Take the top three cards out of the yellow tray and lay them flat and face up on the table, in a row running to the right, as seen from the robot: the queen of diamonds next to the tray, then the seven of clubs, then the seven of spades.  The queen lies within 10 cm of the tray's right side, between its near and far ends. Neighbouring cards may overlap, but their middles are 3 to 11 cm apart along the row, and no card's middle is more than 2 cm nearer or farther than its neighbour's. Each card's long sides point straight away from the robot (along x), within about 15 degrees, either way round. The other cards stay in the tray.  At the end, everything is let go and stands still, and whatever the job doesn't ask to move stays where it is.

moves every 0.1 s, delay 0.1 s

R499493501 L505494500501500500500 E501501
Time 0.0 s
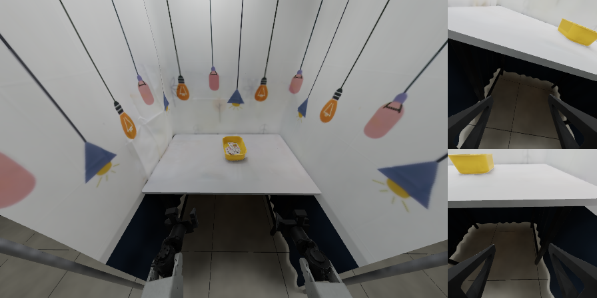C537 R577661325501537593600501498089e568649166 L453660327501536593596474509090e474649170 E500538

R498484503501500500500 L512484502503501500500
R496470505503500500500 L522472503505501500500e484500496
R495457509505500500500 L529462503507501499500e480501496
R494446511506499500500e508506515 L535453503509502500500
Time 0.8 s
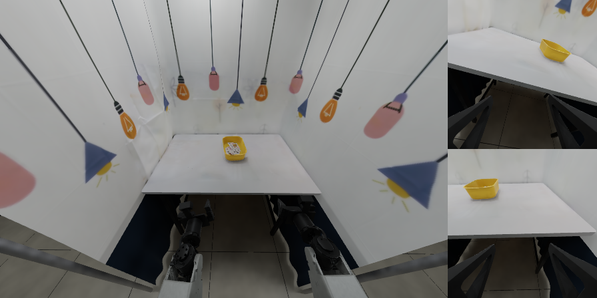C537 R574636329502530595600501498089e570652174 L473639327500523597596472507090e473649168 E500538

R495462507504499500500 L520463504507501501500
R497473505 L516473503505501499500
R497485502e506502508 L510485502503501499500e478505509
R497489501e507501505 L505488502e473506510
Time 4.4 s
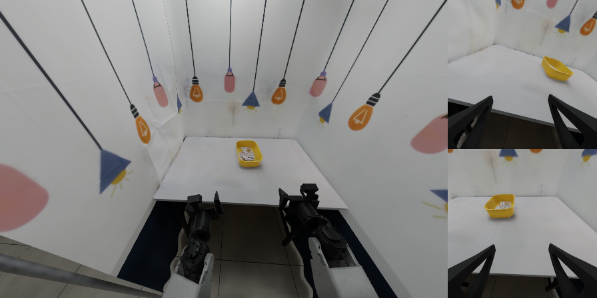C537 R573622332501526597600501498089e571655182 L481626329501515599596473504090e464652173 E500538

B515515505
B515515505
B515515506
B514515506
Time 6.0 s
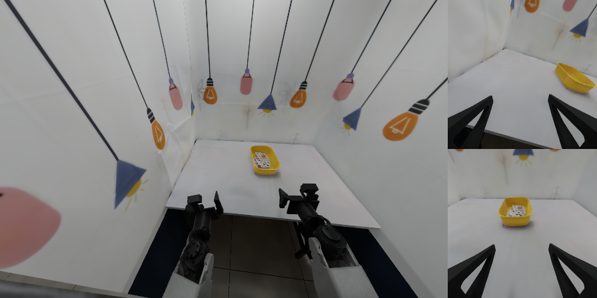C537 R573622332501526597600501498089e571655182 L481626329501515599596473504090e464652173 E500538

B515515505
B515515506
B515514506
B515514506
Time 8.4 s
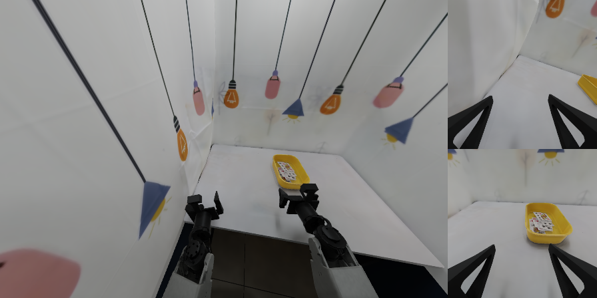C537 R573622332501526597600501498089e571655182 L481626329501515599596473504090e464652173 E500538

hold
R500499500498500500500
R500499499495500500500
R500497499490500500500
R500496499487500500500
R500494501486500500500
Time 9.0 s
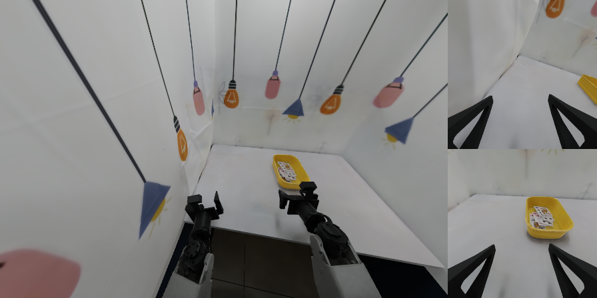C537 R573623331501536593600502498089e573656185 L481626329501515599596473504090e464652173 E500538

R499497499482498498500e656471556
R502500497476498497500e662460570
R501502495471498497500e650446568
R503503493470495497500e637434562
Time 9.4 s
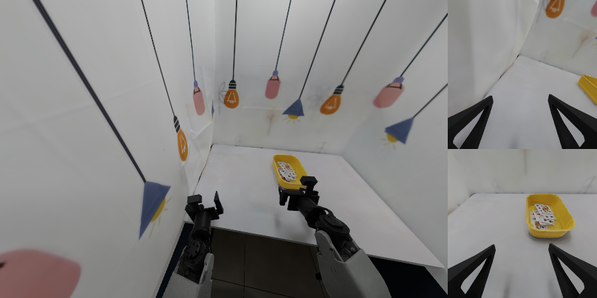C537 R572621333500541591600506497089e591654193 L481626329501515599596473504090e464651173 E500538

R505505492471496495500e612430549
R506510491472499493500e587433537 L499498499
R508516491474496494500e575434529 L499498499
R508516493478498494500e551443518
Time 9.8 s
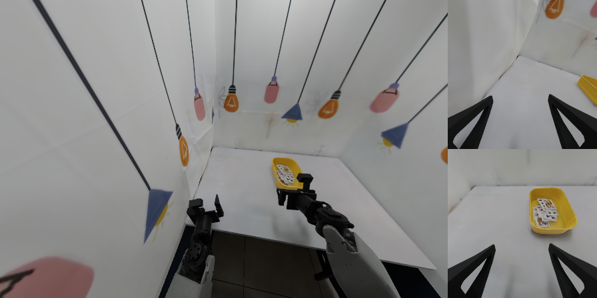C537 R570625332497555583600507499089e610650201 L482633329501515599596473503090e463651171 E500538

R509511496483501493500e528453509
R506501499489498497500
R501493500493499500500
R498493498493501499500
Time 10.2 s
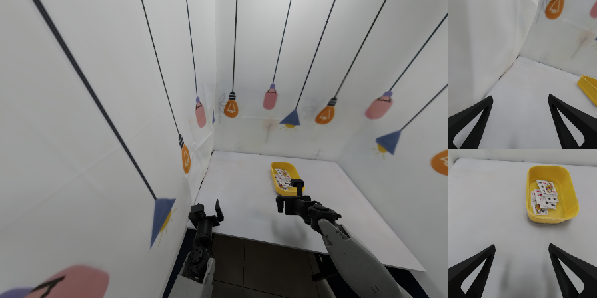C537 R572640330499571571600503500089e622644205 L482643329501515599596473503090e461650169 E500538

R502493500494500499500
R499495498493499500500
R499494499493501498500
R503493500493500500500
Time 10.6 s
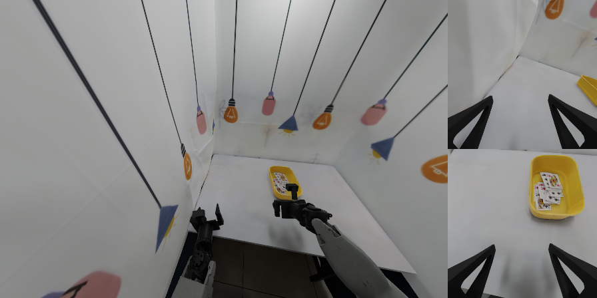C537 R572650330499576565600502500089e622644205 L482652329501515599596473503090e461650168 E500538

R500493499493500500500
R500492500493501498500
R502492500494499499500
R501493499493500500500
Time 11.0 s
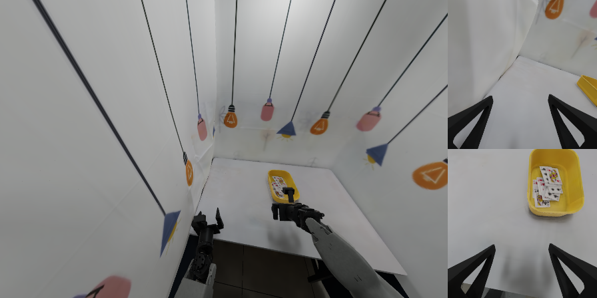C537 R572660329499581559600502500089e622644205 L482662329501515599596473503090e460650168 E500538

R501491501493502498500 Le505467502
R502492501493499500500 Le506467503
R498493499493499500500
R502491501494502497500
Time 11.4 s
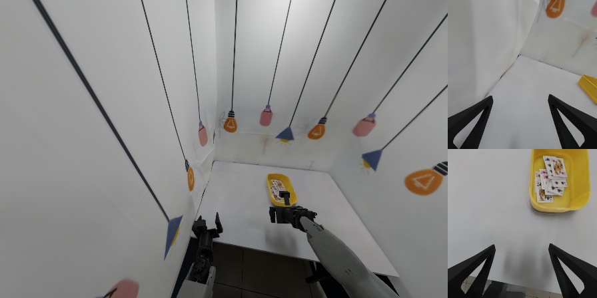C537 R571670329497586551600503500089e622644207 L481673328501515599596473504090e461650168 E500538

R505491501494500499500
R499493499493500501500
R500491501494501498500
R505491502493500499500
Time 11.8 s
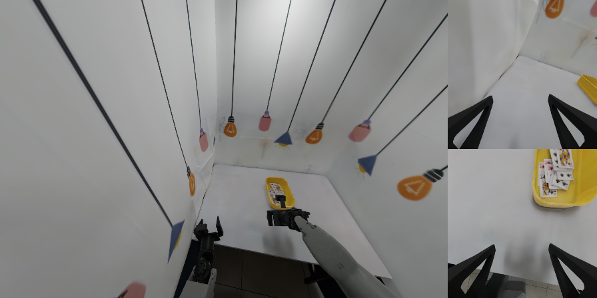C537 R571680328497589545600503500089e623644209 L482683328501515599596473503090e461650170 E500538

R500493500493500500500
R501490501494501498500
R505490502494500499500
R500492500493500500500
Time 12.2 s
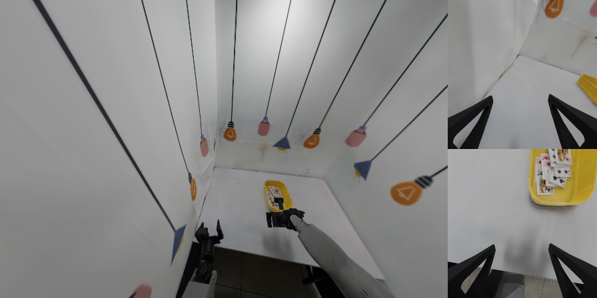C537 R572689328498593537600502499089e622644212 L482693328501515599596473503090e462651172 E500538

R500491502495501498500
R505489505493502497500
R503492504490499501500
R502490504491500499500
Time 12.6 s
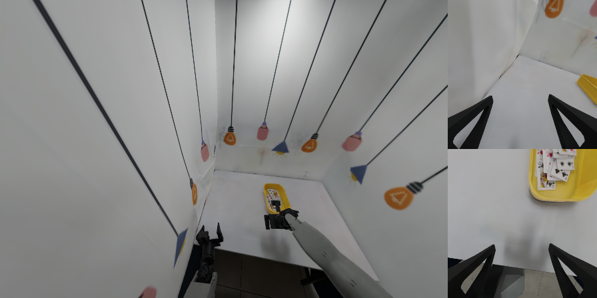C537 R570700327498596528600502499089e622644217 L482703328501515599596473503090e463653175 E500538

R517486519495502495500e554423566
R520489527496502495500e553430571
R524495534494500497500e550438574 L500502500
R544496549496502495500e540447571 L500505500
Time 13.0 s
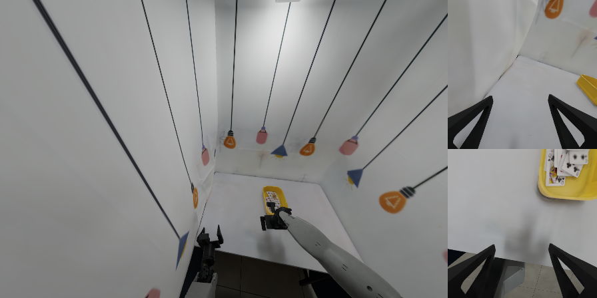C537 R567706329497598521600503502089e628639227 L482709328501515599596473503090e463654178 E500538

R554496558496503494500e531453568 L500506499
R552495561496503495500e522459564 L500503499
R550496562496502495500e514464560
R548495563497502495500e507467557
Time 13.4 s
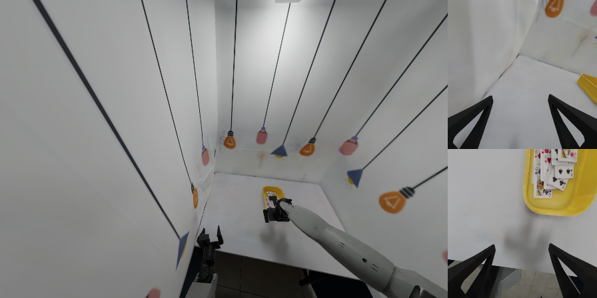C537 R577707339501598518600499501089e634630241 L482711328501515599596473503090e463654178 E500538

R540493554498501496500e506470548
R537491553498501497487e502473545
R536491552498501497487e499476543
R534491551498501497493e495479540
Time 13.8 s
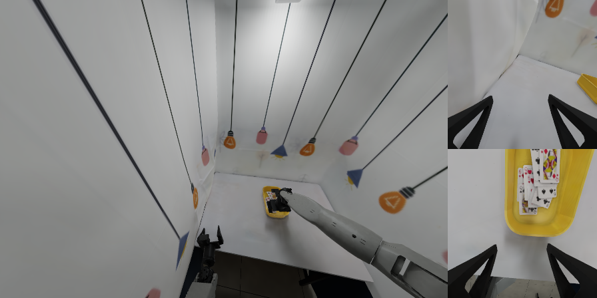C537 R587708353504599514600496501079e635623255 L482711328501515599596473503090e463654179 E500538

R523492538e496482531
R515492534500500499485
R514494533499499500485
R520499533497500498492
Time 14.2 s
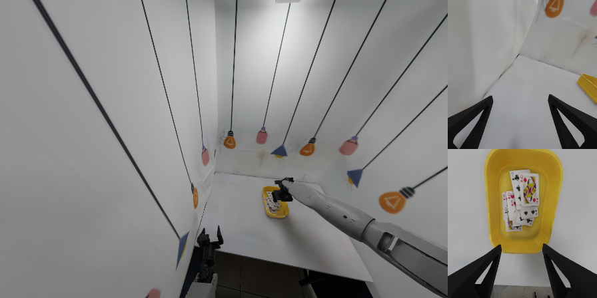C537 R596706367506599513600494500064e633616266 L482711328501515599596473503090e463654179 E500538

R516496525e496476530
R516488534500500499486e493474533
R517487540500500499486
R518488537500501498492
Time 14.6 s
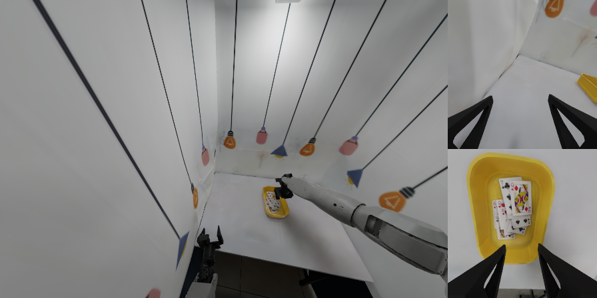C537 R603709375507599508600493501049e629610277 L482711328501515599596473503090e463654179 E500538

R512493531500500499486
R507499524500500500486
R507502516500500498492
R502506509500500499487
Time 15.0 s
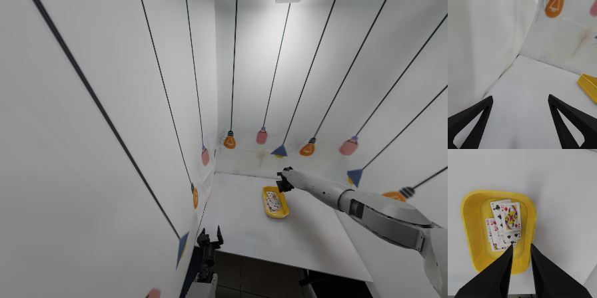C537 R608708387509599509600491500029e622604287 L482711328501515599596473503090e463654179 E500538

R500509505500500500487
R502509503500500500492
R500507503e493500506
R501505501
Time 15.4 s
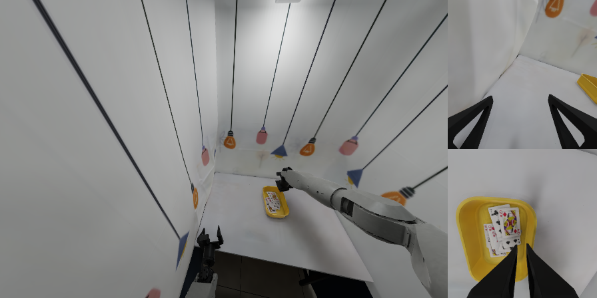C537 R609711389509599509600491500015e617605289 L482711328501515599596473503090e463654179 E500538

R500504502499500500485
R498502504500500501485
R499503504e495503502
R499504502
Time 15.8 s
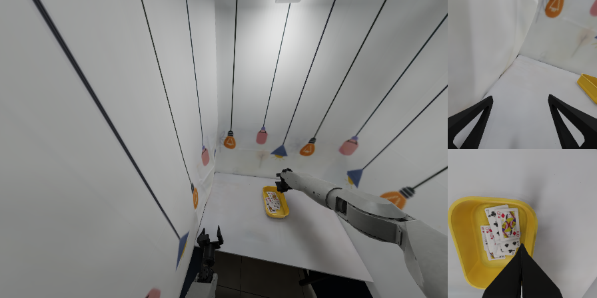C537 R609714389509599509600491500000e614606291 L482711328501515599596473503090e463654179 E500538

R500502500e500502500
R499502497e504501499
R500501497e505500499
R501500498e505499499
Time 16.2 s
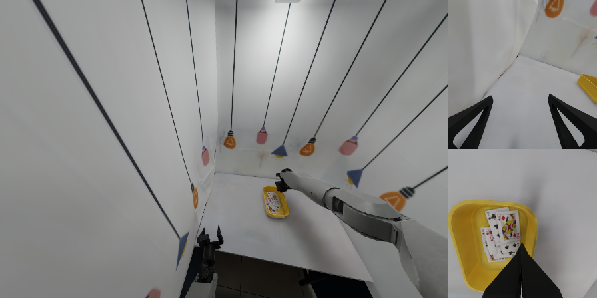C537 R609715390509599509600491500000e612607291 L482711328501515599596473503090e463654179 E500538

Re505499499
Re505499499
Re505499499
Re505499499
Re505499499
Re505499499
R499498499e505499499
R500498499e506499499
R500498500
R499497500
R500498500e505498500
R501505501
R501513503
R502522505499500498500
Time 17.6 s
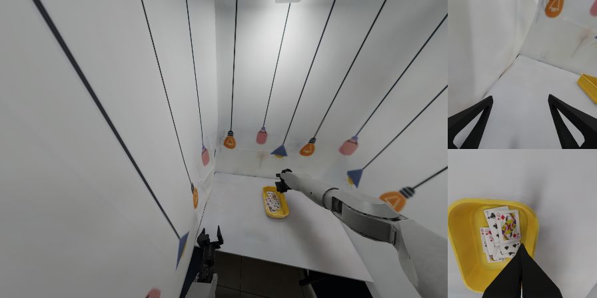C537 R610716390508599509600492500000e610608292 L482711328501515599596473503090e463654179 E500538

R498525504498499499500
R494523503e434526510
R494520504499499499500e454527507
R495520503e476526504
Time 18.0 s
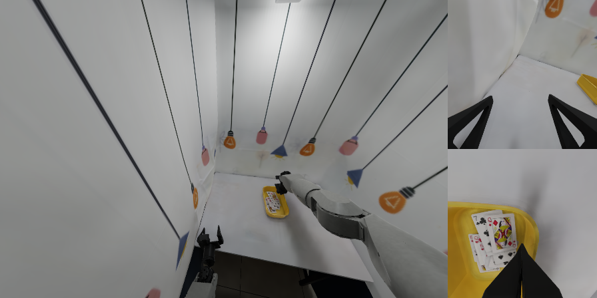C537 R611723391510599507599490502000e594613295 L482710328501515599596473503090e463654178 E500538

R496521501 L499506498
R505516499 L500508497
R507512500 L500503498
R505510502 L499496501
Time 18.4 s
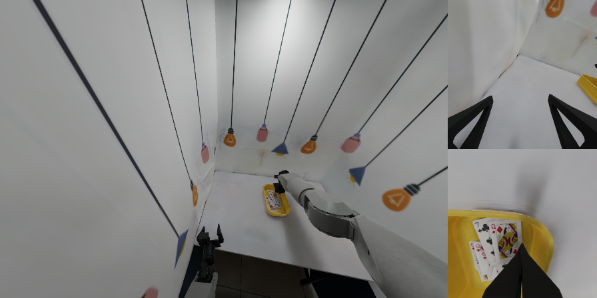C537 R610723392509599507600491501000e588614296 L482706328501515599596472503090e463653176 E500538

R500510503499500500500 L499495502
R498509503
R499508505 L500503499
R499507505
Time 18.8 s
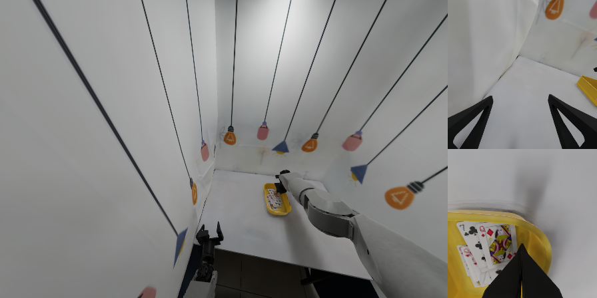C537 R611721391510599505600490500000e588614296 L482700329501515599596472503090e463652175 E500538

R499505504
R499503502
R498501502
R499500502
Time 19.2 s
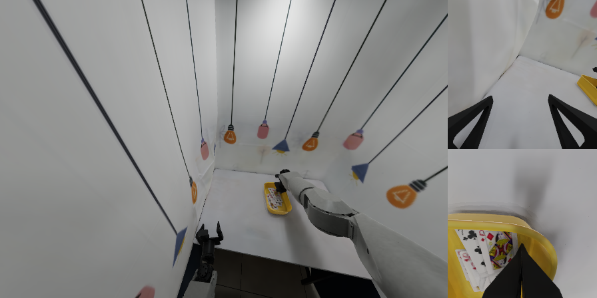C537 R611721392510599505600490501000e588613296 L482698328501515599596472503090e463652174 E500538

R500500502
R500500502
R500500502
hold
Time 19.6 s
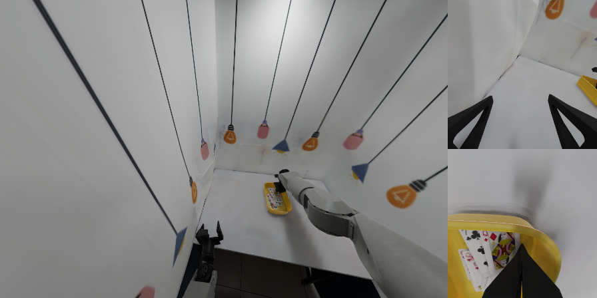C537 R610721392510599506600490501000e588613296 L482698328501515599596472503090e463652174 E500538

hold
R501502500
R501502500
R500502500
R500502500
R502503501
R504505501
R505506501 L500502500
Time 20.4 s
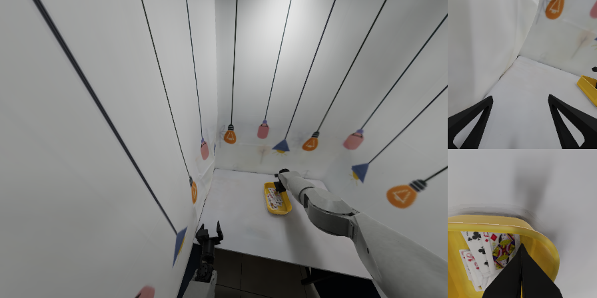C537 R610720393510599506600490501000e588613297 L482697329501515599596472503090e463652174 E500538

R505507500 L500503500
R503508500 L500502500
R501508502
R500506501 L501502500
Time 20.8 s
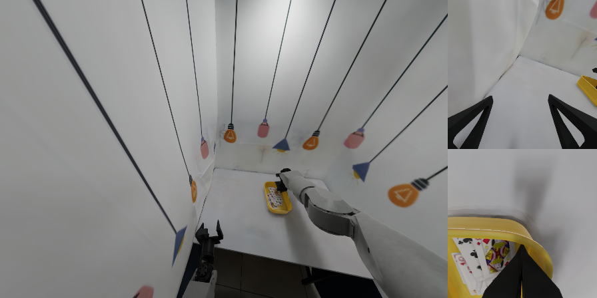C537 R612719393510599506600490501000e588612297 L481695329501515599596472503090e462652173 E500538

R500504500
R498502500500500502500
R496501500500500504500e498501500
R496500499500501507500e495501501
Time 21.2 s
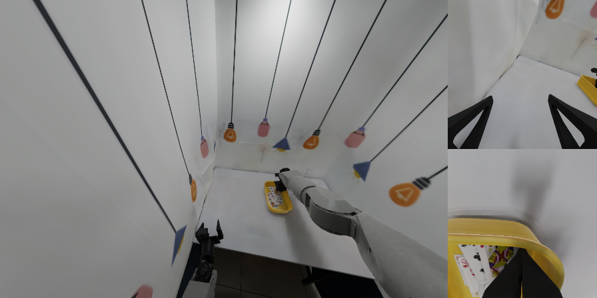C537 R610718394508600506600492502000e589612297 L482694329501515599596472503090e462652173 E500538

R493503496499501509500
R495507494498501506500
R495509493498500504500
R492506497499500505500e496506500 L500503500
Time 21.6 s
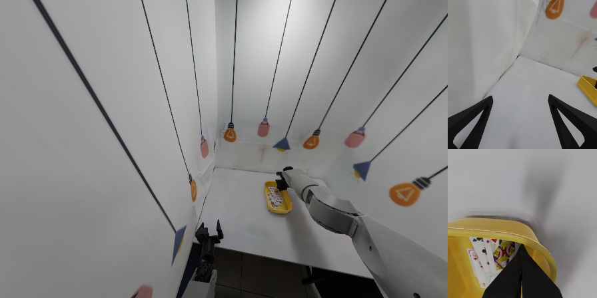C537 R610717394498600506600502500000e588611298 L482693329501515599596472503090e462652173 E500538

R492504499500500505500e501505499 L499503500
R496503499499500504500
R496503498499500504500
R504503499e507503498 L500502500
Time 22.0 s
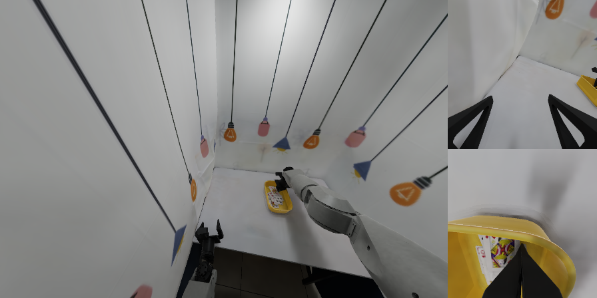C537 R607716393491599505600509500000e586611298 L482692329501515599596472503090e462651173 E500538

R501501502e505504499 L500503500
Re505503498
R504502499
R504502499
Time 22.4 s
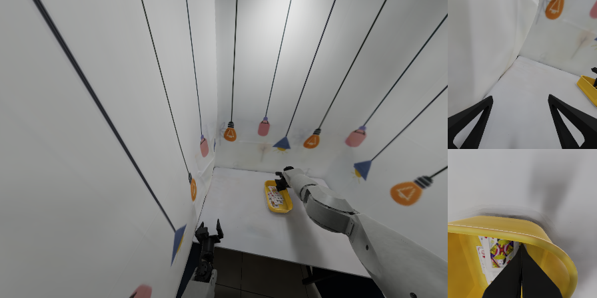C537 R606716393490599505599510500000e586611298 L482692329501515599596472503090e462652172 E500538

R502502499
R501502500
R501502500
R500502500
R500502500
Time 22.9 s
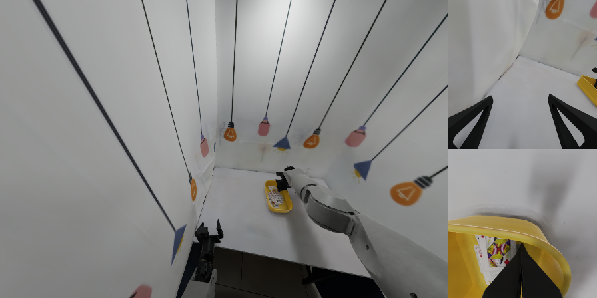C537 R607716393490599505600510500000e586611298 L482692329501515599596472503090e462652172 E500538

R500502500
R500502500
R500502500
R500502500 L500502500
R499502500
R501496501
R503490501 L500502500
R497487502500500500516 L500502499
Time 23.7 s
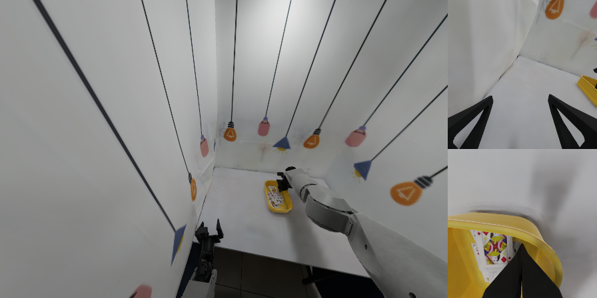C537 R610715392490599504599510499000e583611299 L482692329501515599596472503090e462651172 E500538

R484488503500499503516 L500502499
R477492499499499505540 L500502500
R479496495498500505538 L500502500
R484498494498500504526 L500502500
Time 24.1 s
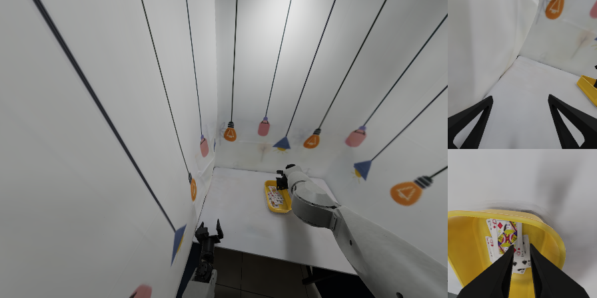C537 R604710392485599503599515499035e573609302 L482692328501515599596472503090e462651172 E500538

R486500495498500503529e487495504
R489500497498500502523e491494505
R489499500499500503513 L500502501
R495500501 L500502500
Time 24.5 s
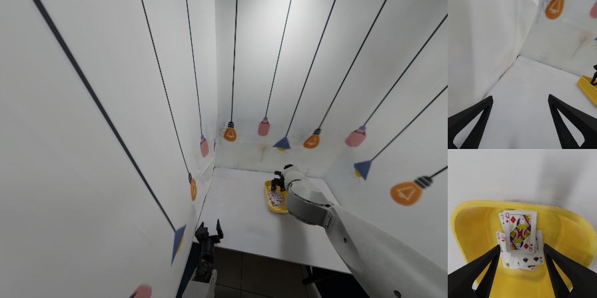C537 R599709390481598500598519498072e568607303 L482692328501515599596472503090e462651172 E500538

R499505500
R501509500 L500502500
R499510501 L500502500
R501510500500500500495
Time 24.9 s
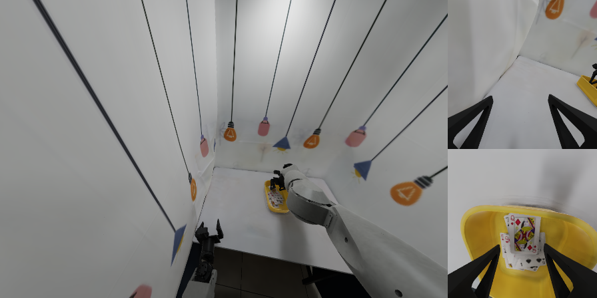C537 R597709391480598500598520499072e569607303 L482692328501515599596472503090e462651172 E500538

R502510498500501500495e511502500
R501508498e507501501 L500502500
R500505499 L500502500
R500504500 L500502500
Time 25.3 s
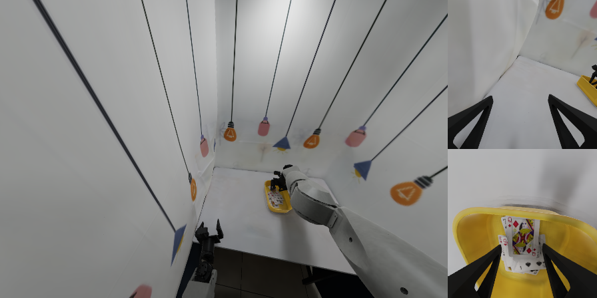C537 R598711391479598500598521497068e572607303 L482692328501515599596472503090e462651172 E500538

R500504499 L500502500
R500504499 L500502500
R500504499 L500502500
R500504499 L500502500
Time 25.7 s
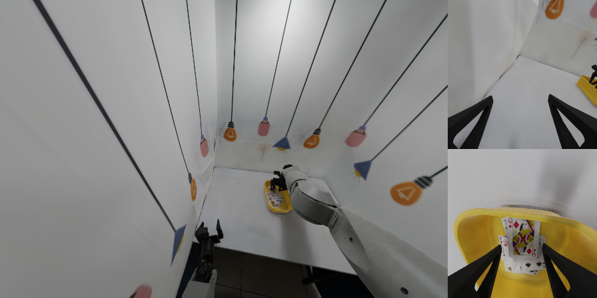C537 R598711391479598500598521498068e572607303 L482692328501515599596472503090e462651172 E500538

R500503499 L500502500
R500502500 L500502500
R499502501 L500502500
L500502500
L500502500
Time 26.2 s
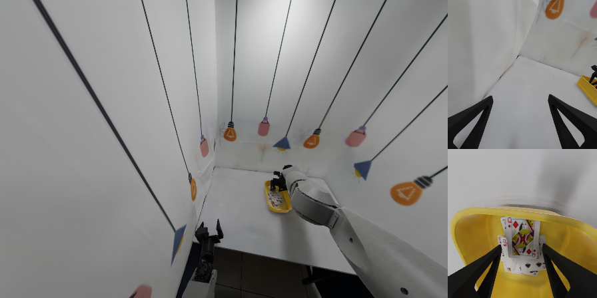C537 R598711391480598500598520498068e572607303 L482692328501515599596472503090e462651172 E500538

L500502501
R500502500 L500502500
L500502500
R500502500 L500502500
R500502500 L500502500
L500502500
R500503500 L500502500
R500504501 L500502500
R500505501 L500502500
R500506500 L500502500
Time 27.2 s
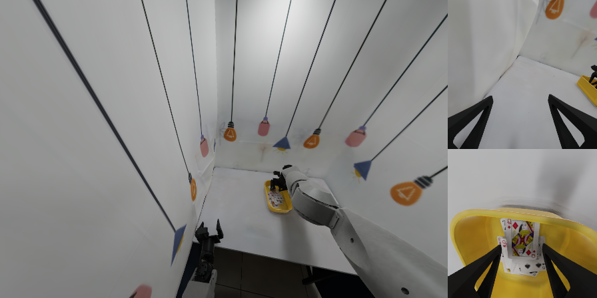C537 R598712391480598500598520499068e573607302 L482692328501515599596472503090e462651172 E500538

R501506500 L500502500
R501506500 L500502500
R501506500499499500494 L500502500
R501506500499499500494 L500502500
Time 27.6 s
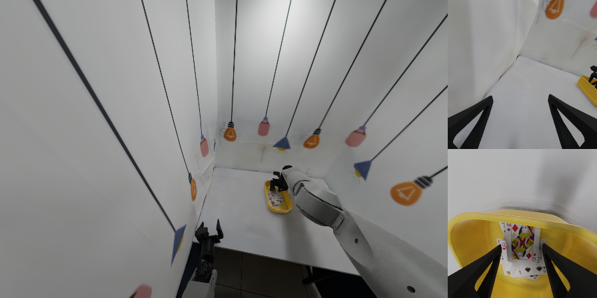C537 R598713391479598500598521498066e576607302 L482691328501515599596472503090e462651172 E500538

R501506501e503502502 L500504500e500506499
R498503501e504499501 L500506499
R497501502 L500503499
R499501502e503501499
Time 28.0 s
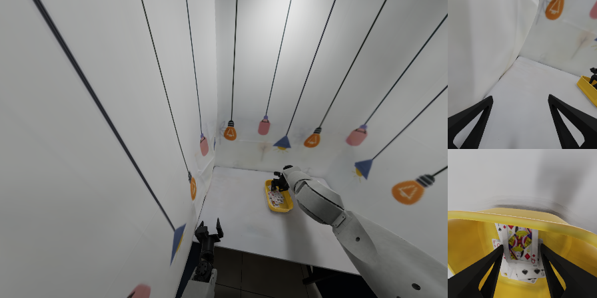C537 R599712390480598499598520498061e576606303 L482689329501514599596472503090e462651172 E500538

R498501502
hold
hold
R501502499
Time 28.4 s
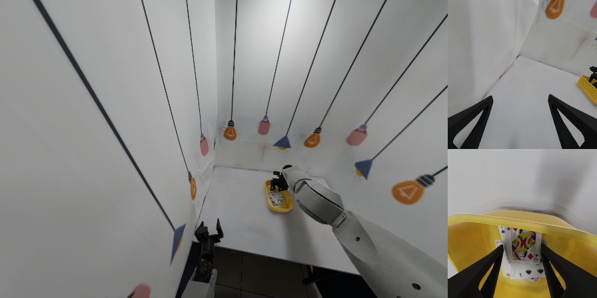C537 R598712391479598500598521499061e576605303 L482690328501515599596472503090e462651172 E500538

R501502499
R501502500
R499501502
hold
